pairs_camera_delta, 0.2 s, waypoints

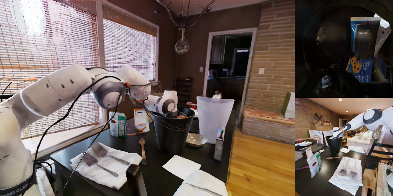R 154 286 978, 3 96 26, -21 26 -94, 61. Camera 556, 1 -98 -21

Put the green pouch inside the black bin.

position x=-2 y=-5 z=-3 rotation rx=-0.3 ry=-0.3 rz=+0.2 grip=-1
